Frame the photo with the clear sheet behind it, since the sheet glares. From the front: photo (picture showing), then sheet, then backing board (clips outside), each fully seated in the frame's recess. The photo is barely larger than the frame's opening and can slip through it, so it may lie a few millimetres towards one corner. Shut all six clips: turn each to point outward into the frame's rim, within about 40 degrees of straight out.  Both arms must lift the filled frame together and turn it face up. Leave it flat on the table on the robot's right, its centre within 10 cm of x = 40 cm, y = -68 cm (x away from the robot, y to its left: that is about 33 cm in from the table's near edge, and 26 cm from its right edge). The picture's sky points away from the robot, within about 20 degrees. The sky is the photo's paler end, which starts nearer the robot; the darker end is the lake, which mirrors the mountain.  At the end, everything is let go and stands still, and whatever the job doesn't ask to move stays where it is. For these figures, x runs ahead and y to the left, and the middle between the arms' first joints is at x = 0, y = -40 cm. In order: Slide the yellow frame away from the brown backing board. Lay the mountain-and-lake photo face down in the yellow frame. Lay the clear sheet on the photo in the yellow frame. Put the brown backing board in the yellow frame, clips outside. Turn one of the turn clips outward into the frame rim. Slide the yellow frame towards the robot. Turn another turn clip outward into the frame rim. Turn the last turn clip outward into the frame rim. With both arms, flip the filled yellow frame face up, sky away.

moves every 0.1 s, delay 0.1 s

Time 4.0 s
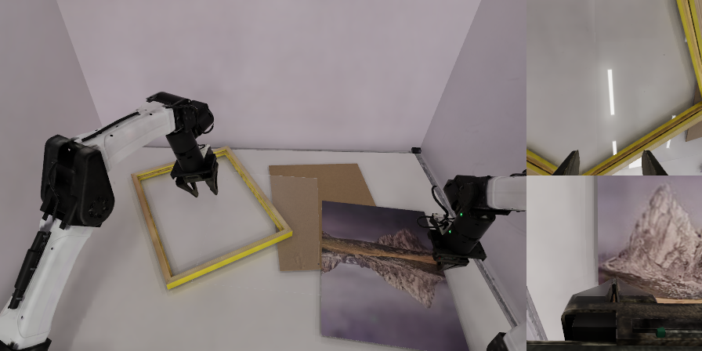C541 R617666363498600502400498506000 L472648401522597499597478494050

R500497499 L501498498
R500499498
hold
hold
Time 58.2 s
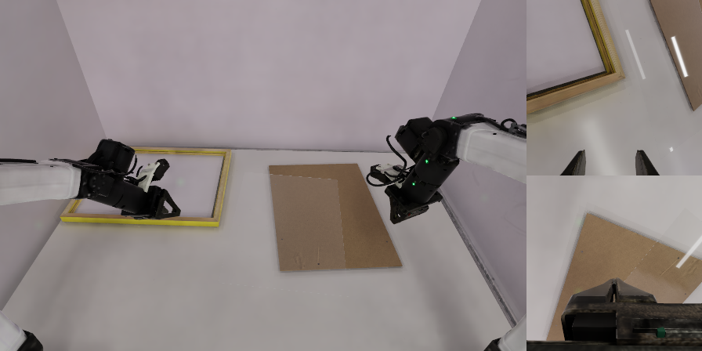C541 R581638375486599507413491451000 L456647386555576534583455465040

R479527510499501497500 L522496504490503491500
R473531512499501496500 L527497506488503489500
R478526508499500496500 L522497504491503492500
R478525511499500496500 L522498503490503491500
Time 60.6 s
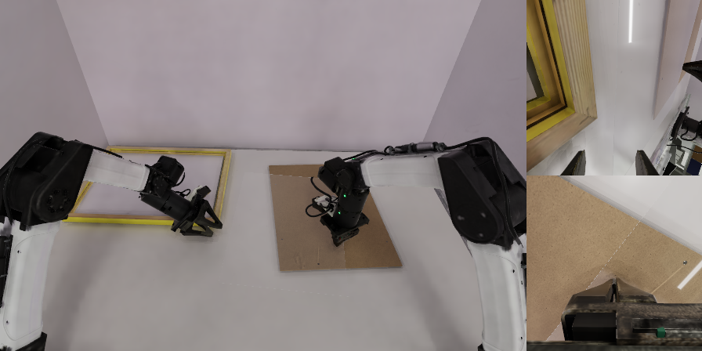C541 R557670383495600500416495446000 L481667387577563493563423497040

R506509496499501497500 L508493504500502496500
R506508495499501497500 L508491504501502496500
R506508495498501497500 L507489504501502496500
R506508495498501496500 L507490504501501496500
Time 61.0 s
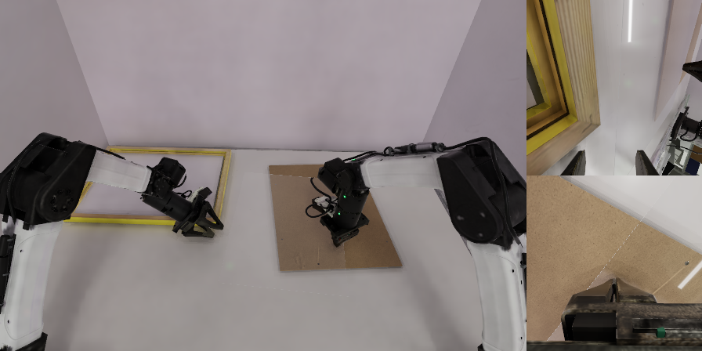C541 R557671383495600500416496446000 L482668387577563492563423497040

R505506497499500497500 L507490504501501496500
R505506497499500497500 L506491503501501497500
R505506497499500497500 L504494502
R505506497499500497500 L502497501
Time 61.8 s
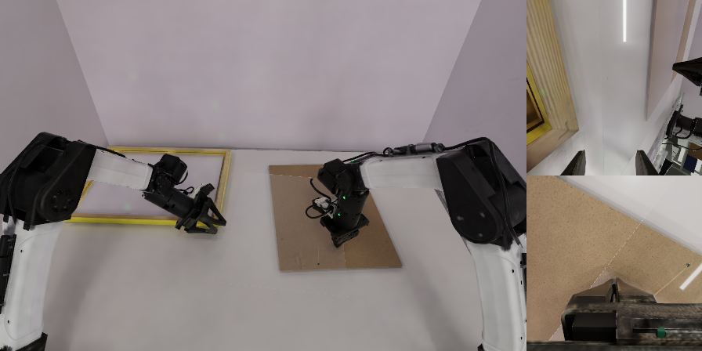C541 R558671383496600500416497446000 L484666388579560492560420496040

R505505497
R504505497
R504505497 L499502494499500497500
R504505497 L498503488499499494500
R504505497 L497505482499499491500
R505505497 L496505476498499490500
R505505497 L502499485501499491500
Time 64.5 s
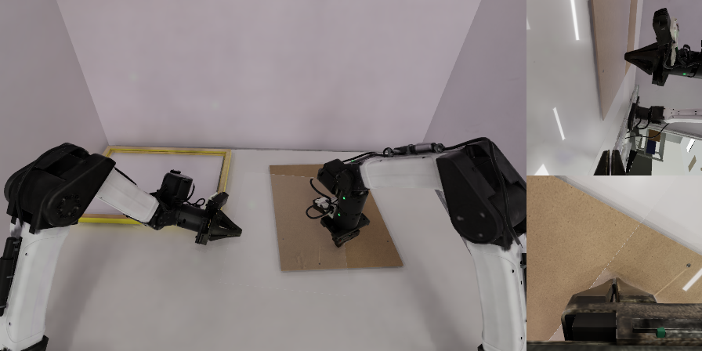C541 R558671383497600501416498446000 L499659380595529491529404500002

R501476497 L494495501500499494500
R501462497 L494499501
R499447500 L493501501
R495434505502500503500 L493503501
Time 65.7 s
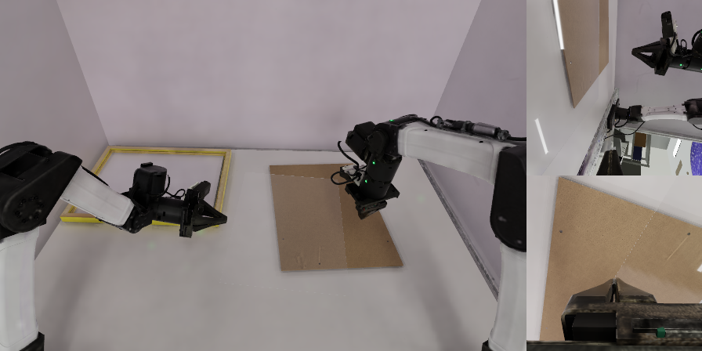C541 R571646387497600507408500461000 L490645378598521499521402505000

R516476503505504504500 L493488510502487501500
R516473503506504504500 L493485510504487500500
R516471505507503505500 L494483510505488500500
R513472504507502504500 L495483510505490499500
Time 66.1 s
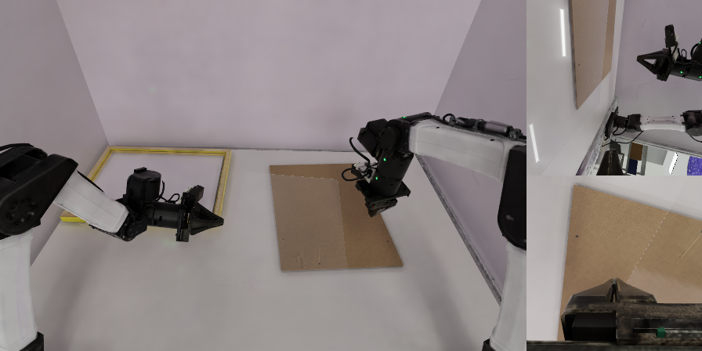C541 R576645387498600507406500465000 L488646378597523506522403510000

R510474503506501504500 L496484510505491499500
R508475502506500504500 L496485509505491499500
R508476502506500504500 L496485509505492500500
R508475502506500504500 L496485508505492500500
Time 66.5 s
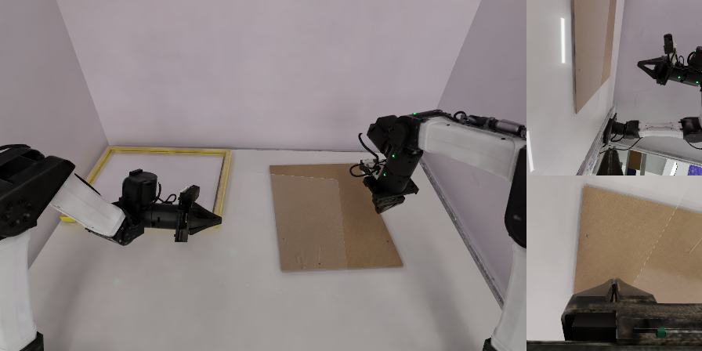C541 R581643388497600509405500469000 L487646379597523512521403512000

R506475503506500504500 L497484509506492500500
R503476502506499504500 L497485507505493500500
R501477501506498504500 L498486507505495500500
R499477501506498504500 L499486507505496499500
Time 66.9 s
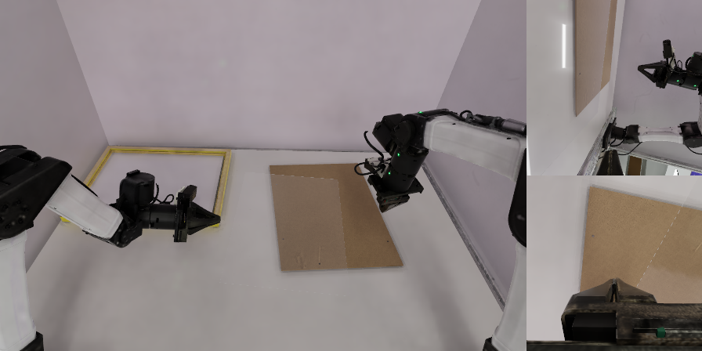C541 R583643388497600509404500471000 L486646379596523516521403512000

R499478501506498504500 L499486506505496499500
R499478501505498504500 L499486506505496499500
R499479501505498504500 L499488505505497500500
R499480501505498504500 L499492504503498500500
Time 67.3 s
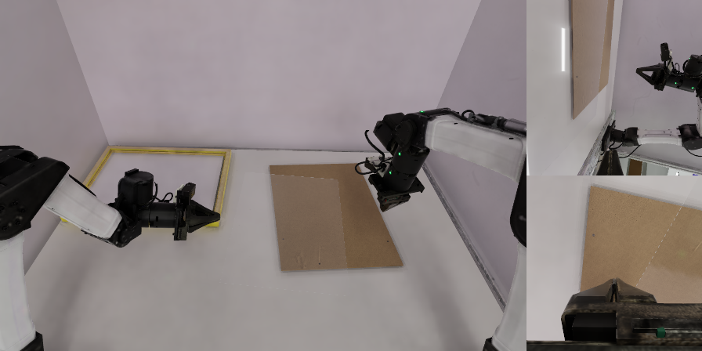C541 R583641388497599510404500471000 L486643381596522518521403510000

R498485501504499503500 L500498502
R497493501 L500502501
R497500501 L500503500
R497502501 L500503500
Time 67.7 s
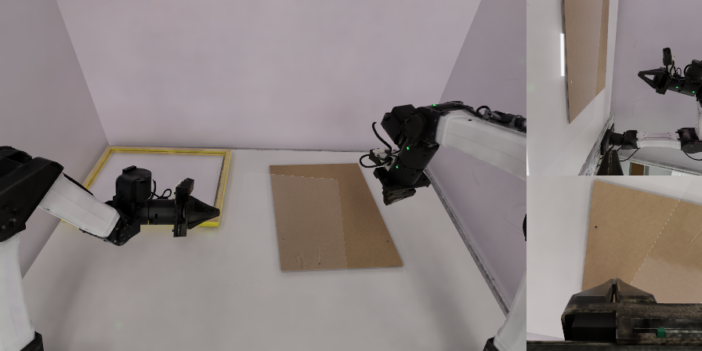C541 R584636389495599515405500470000 L486641381595521520520402508000

R498502502 L500503499
R499502502 L500502499
R499502502 L500502499
R499502502 L500502500
R499502502 L500502499
R499502502 L500502499
R500502502 L500502500
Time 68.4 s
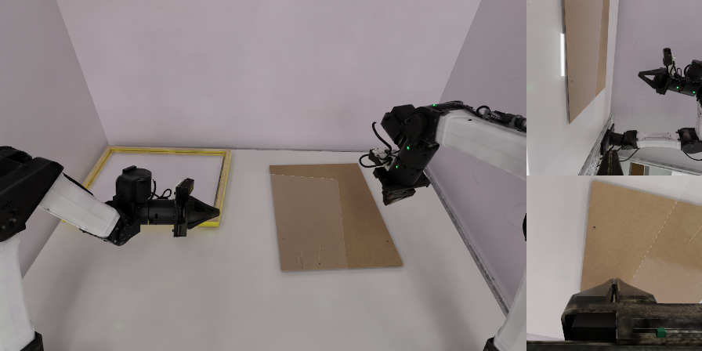C541 R583636389494599515405499470000 L485641381595522521520402508000

R500502501
hold
hold
hold
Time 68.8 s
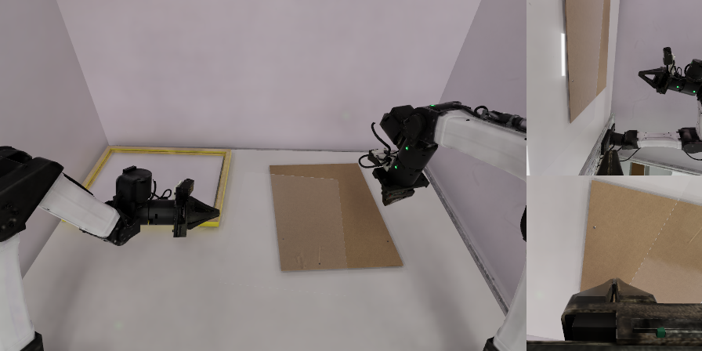C541 R583637389494599514405499470000 L485642381595522520521403509000

hold
R491504489498493500500 L500503500501502504514
R482508477496486499500 L500504500501503508510
R482508476495486499500 L500503501501503508508
R478515467495486499500 L500500503502503507507
R479517464496488499500 L500498503503503507508
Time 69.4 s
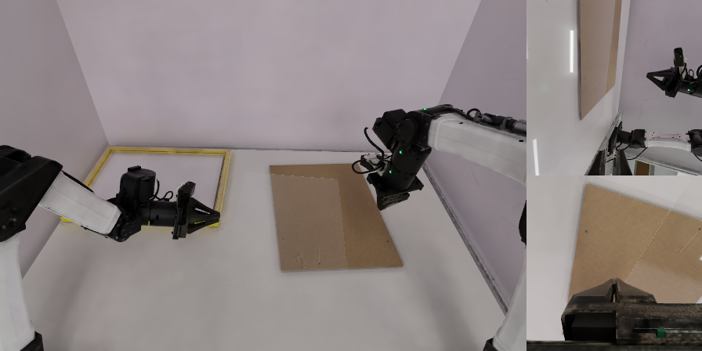C541 R579639386494599511408499462000 L485646381594529518527404510011

R478521459496488498500 L500498504503504508506
R481512470499490500500 L500495504504503506500
R480510474501491500500 L499497504504503506509
R481513474502493501500 L498501503503503507509
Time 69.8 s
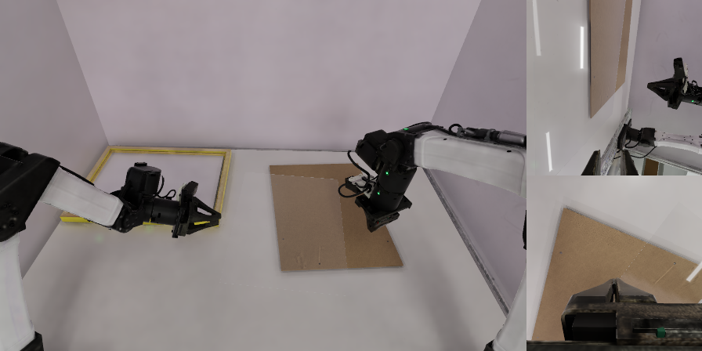C541 R572646375496600504413498451000 L485648381593535514534406508019

R478519468501492500500 L498502505503504508506
R482515473501493500500 L499500506503503506500
R482516476501494501500 L499505505502503506510
R483517477501495501500 L498511503501504507510
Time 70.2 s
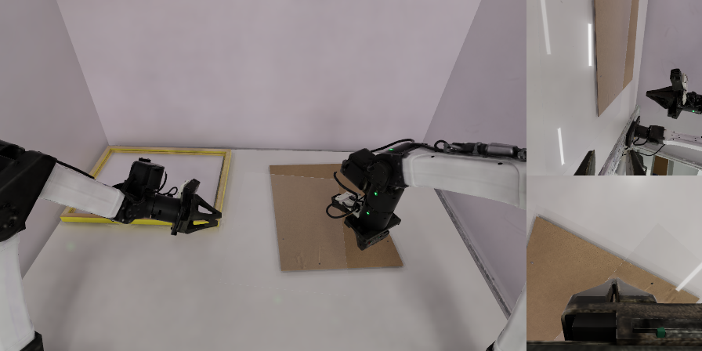C541 R565652367496600502418498443000 L485649382591540511540408505027

R481523470500493500500 L498515504500505508507
R483518474500494500500 L498514505500504507500
R485522478500493500500 L497516504499504508505
R489525483500493500500 L497517502499505508500
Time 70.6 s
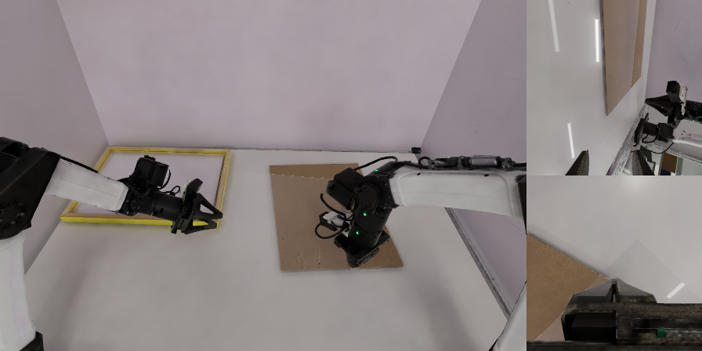C541 R559658359497600500423497437000 L484651382589545507545411502036

R490530481499491499500 L498516503499505507500
R491531480498491498500 L498515502499504507500
R495524485498493498500 L497512500499503505500
R499520491499496498500 L497514501499505506500
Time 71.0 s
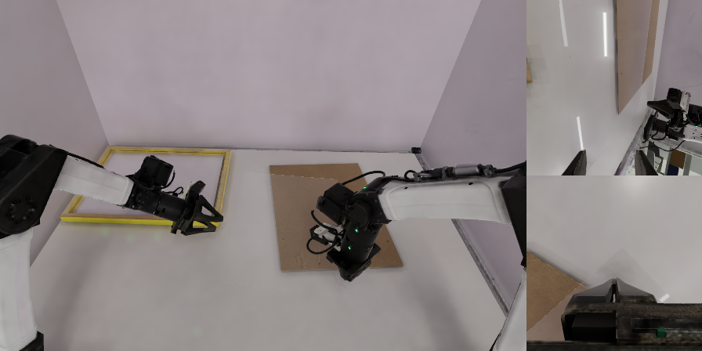C541 R555664355497600499427497431000 L484655383587550503550413500039

R502518494 L498515503499506506500
R504518494 L498516504499507507500
R505518492498498498500 L498517501498506506500
R505515492499498498500 L497515498498505506500
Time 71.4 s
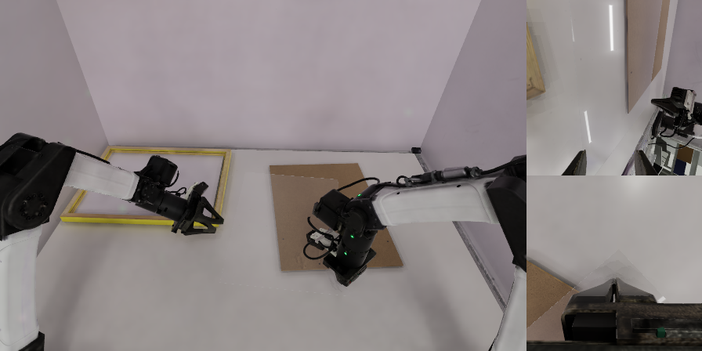C541 R554668355497600500428497431000 L484659384584554498554416497039

R505514492 L497514498498504505500
R505513492 L498513499498504504500
R505514492498498498500 L499513501498503504500
R505513492498498498500 L499511501498503503500
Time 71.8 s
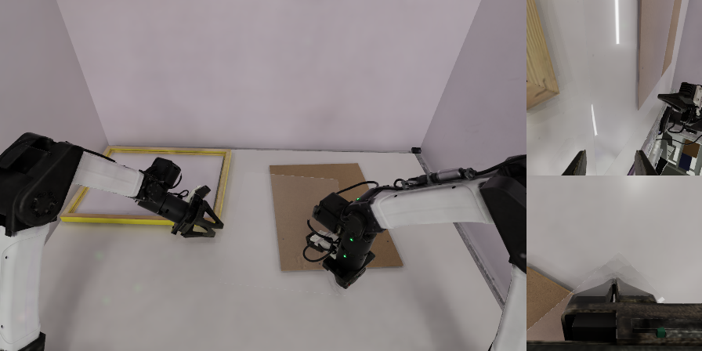C541 R554670355496600500428497431000 L483662383582557494556418495039

R506511491498498498500 L499507500499502502500
R506508491498498498500 L499504500
R506507491498498498500 L499502501
R506507491498498498500 L499502501
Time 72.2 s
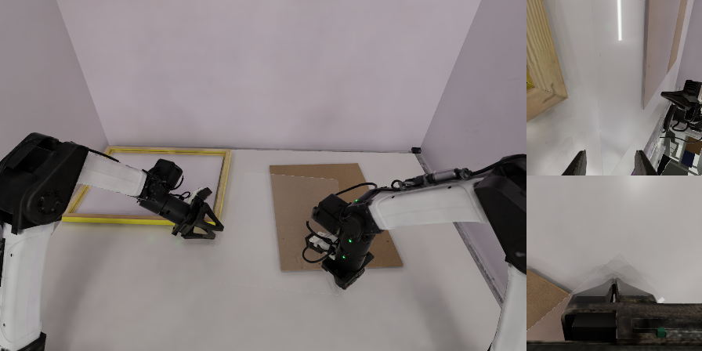C541 R553671355496600500428497431000 L483664383581558492557418494039

R506507491498498498500 L499502501
R506507491498498498500
R506506492
R505504493
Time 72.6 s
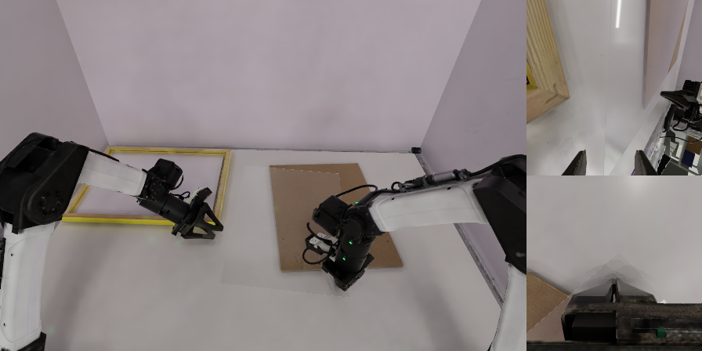C541 R553672355496600500429497430000 L483664383581558491558418494039

R505504493
R505503493
R505503493
R505503493 L503506499499499499500
R505503493 L505512497499498497500
R505503493 L508515497499498497500
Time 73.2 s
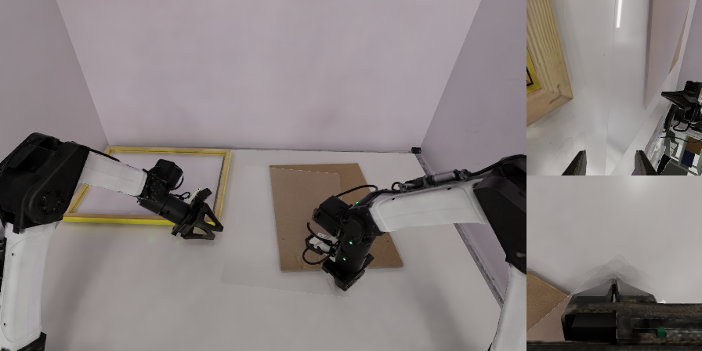C541 R553672355496600501429497430000 L483665383581558491558419495039

R505503493 L510516494498499498500
R505504493 L513513492497499498500
R505503493 L515510491
R505503493 L518507490
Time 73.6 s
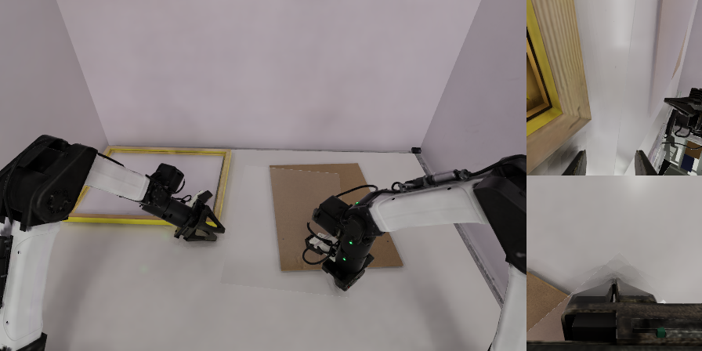C541 R553672355496600501429497430000 L484669385582557494557418496039

R505503493 L520506488
R505503493 L521506488
R505503493 L521505489
R505503493 L521505490
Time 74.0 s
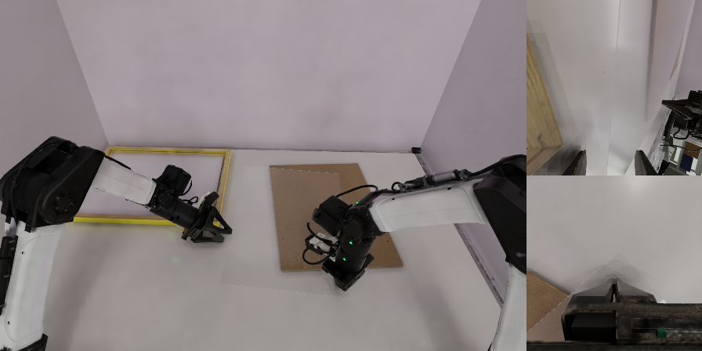C541 R553672355496600501429497430000 L489669384583556493556417496039

R505503493 L521504491
R505503493 L519503492498500495500
R505504493 L518503493497500489500
R505502493 L512495494497500485492
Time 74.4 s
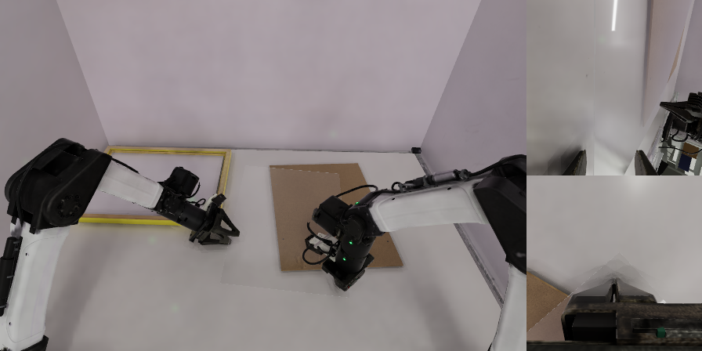C541 R553672355496600501429497430000 L494669383583555493555416496039

R505501493 L508489491496501484492
R505499493 L504481488495502483484
R505497493 L504472491496502481488
R505496493 L504465491497503479481
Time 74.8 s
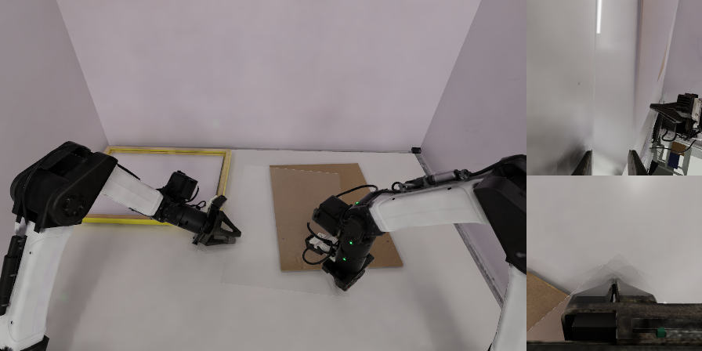C541 R553671355496600501429497430000 L495669383589546494546411499025

R505494493 L506461491498504478488
R505494493 L506462491499504479483
R504494494 L506465491500505481489
R504484494 L504473491499504487493
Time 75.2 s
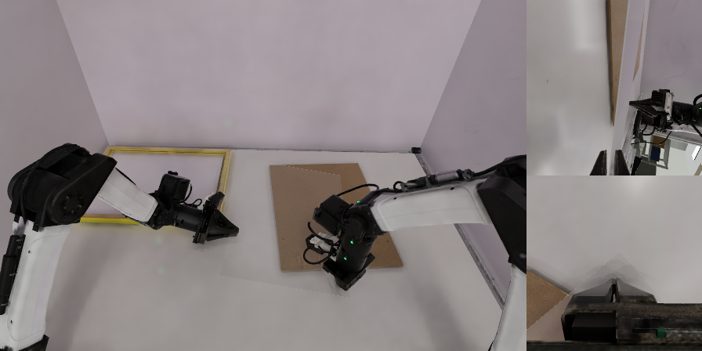C541 R554670355496600501429498429000 L496661384595530494530405499006

R503478495 L502487490496502494500
R503463495 L500496490495501498500
R499449500 L499497490496501498500
R495437505503500502500 L499499490497501499498
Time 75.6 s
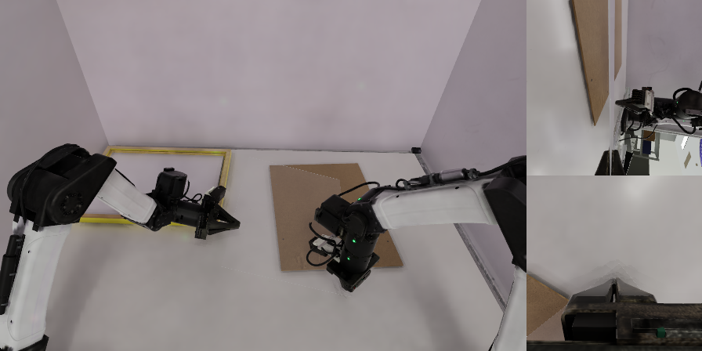C541 R556668352500600496429497429000 L497656384597523493523403498002

R495447505503500503500 L499499490497501499498
R507452508505508504500 L490478489
R518455513506515504500 L481457489497499500498
R527456522507519505500 L478453491497494500498
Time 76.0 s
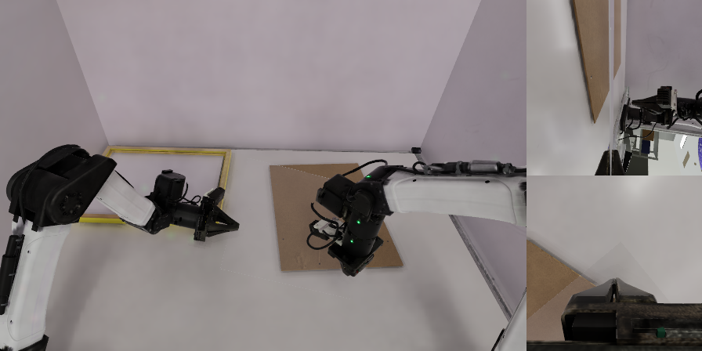C541 R555655353498600498429497430000 L496656382597522493523403500002

R532456531508520506500 L479457496499489499498
R531461533508518505500 L484468501501486498498
R523469526507513504500 L491480504503488499498
R519473522506510503500 L493481509505488499498
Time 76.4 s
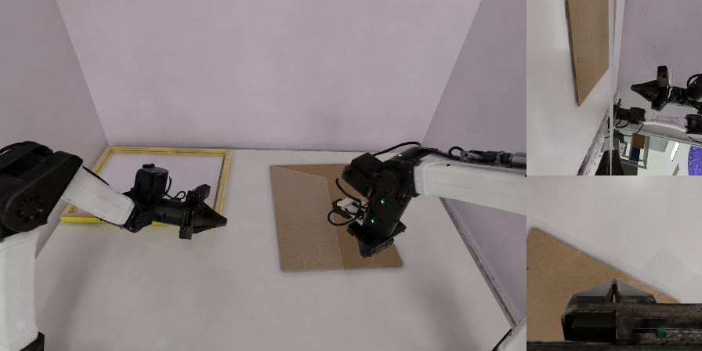C541 R565647360495600503418498443000 L490648378597524499524403509002

R516475520506508503500 L494477513508488498498
R516474522507508503500 L494478513508488498498
R514475521507507503500 L494480512508490498498
R511475519507505503500 L495480513509491498498
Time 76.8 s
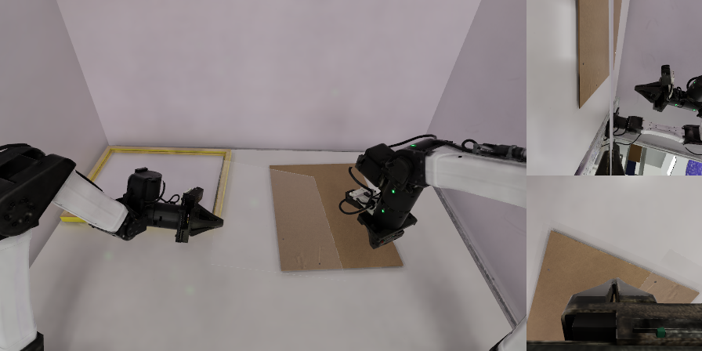C541 R571645364495600505414498450000 L488647378597525507524404513002

R509476517507504503500 L496480512509492498498
R508477516507503503500 L496480512509492498498
R508478515507503503500 L496480511509493497498
R508477515507503503500 L496480511509493497498
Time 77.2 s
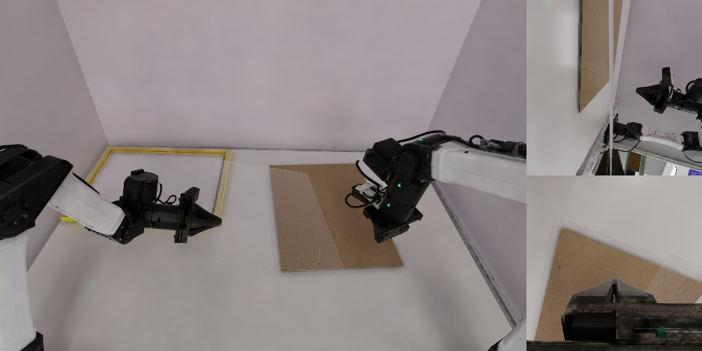C541 R574644367495600506412498452000 L487647379596525512524404515002

R507476515507503503500 L496481510509494497498
R505477514507503503500 L497480511509495498498
R503478512506502503500 L498480510509495498498
R501479510506502503500 L498480510509496498498
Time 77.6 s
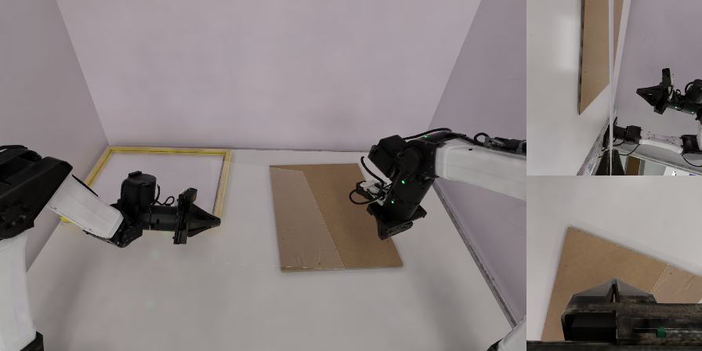C541 R576643368495600507411498454000 L486647379596525515523404515002

R501479509506502503500 L498480509509497498498
R501480509506502503500 L499480509509497498498
R501480509506502503500 L499482508508498498498
R501482509506502502500 L500486506507499498498
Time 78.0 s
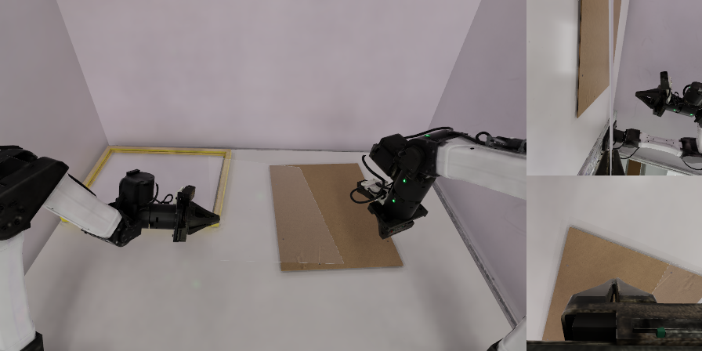C541 R577642369494600507411498454000 L485645380595525518522403513002

R500488505504501502500 L501492504504500499498
R500497501 L501498502
R500502499
R500503500
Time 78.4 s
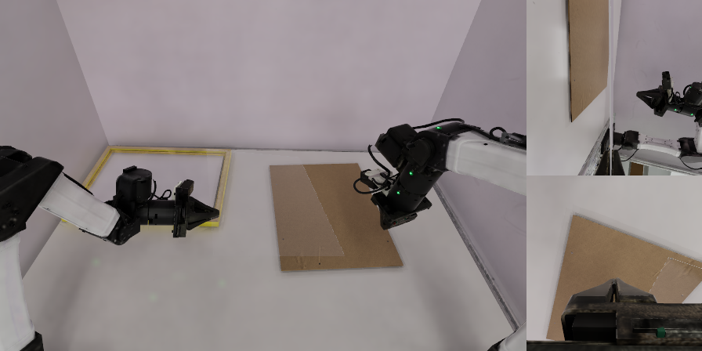C541 R577637371492599513411499455000 L485642381595523520521403510002

R500503499
R500503499
R500503499
R500503499
R500503500
R500503500
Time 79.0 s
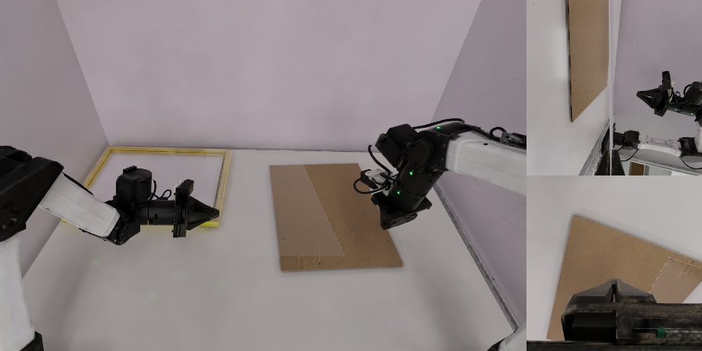C541 R577637371492599513411499455000 L485642381595523520521403509002

R500503500
R500503500
R500503500
R500503500
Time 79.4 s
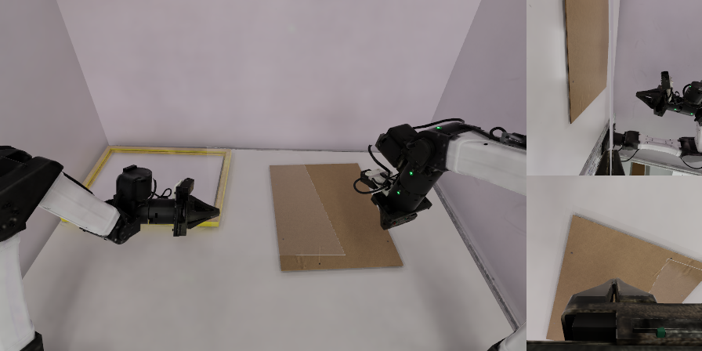C541 R577637371492599513411499455000 L485642382595522520521403508002

R500503500
R500503500
R500502500
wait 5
R510498507502506500500 L492499499500492500498
R519495515504512501500 L483497497499484499498
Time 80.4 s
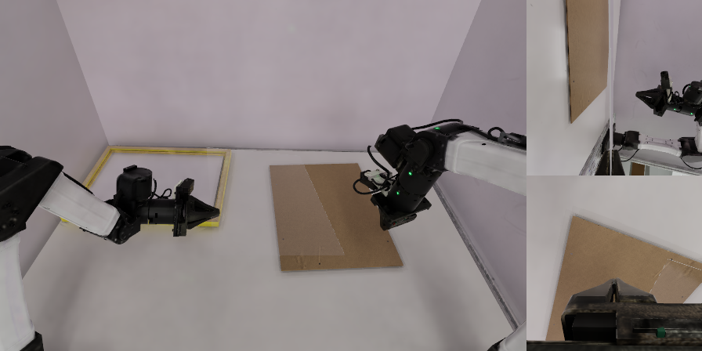C541 R577638371492599512411498455000 L485642382595523520521403509002

R529492523506515502500 L479496497499478499498
R533489528506515502500 L478492498499475498498
R528488527506511501500 L483487505502478498498
R527485530507509501500 L485486507502477497498
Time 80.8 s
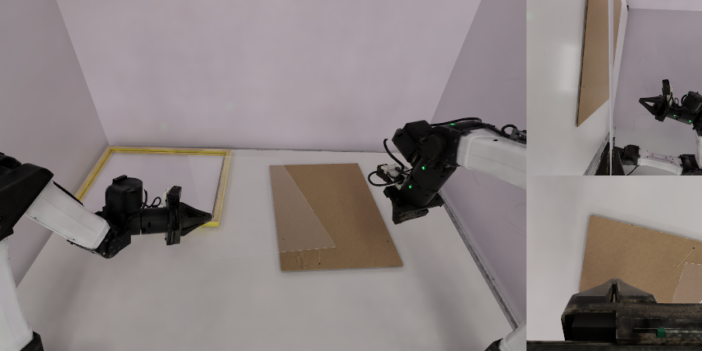C541 R586637376493599515405498468000 L479644381590525535521403515002

R527482533508508501500 L484489506501477497498
R525481531508506501500 L486492503501479497498
R527481533508506501500 L485491504501478497498
R528481533508506501500 L483490506501477497498
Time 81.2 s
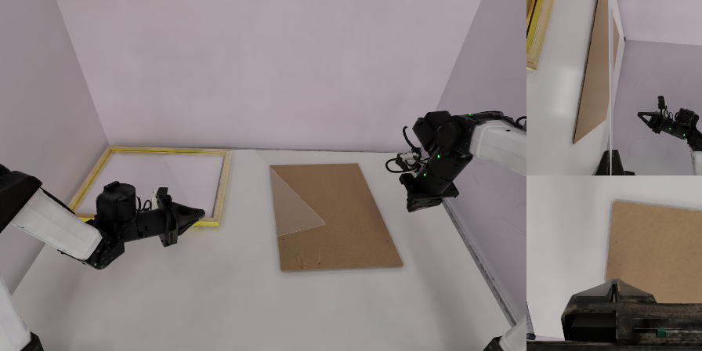C541 R596635383495598519402499480000 L475643383582526551518403519002

R525482531507506501500 L483489505501478497498
R526482530508509500500 L480489507502475497498
R524482529510512500500 L478489510502472497498
R515485522509509500500 L475491512501469496498
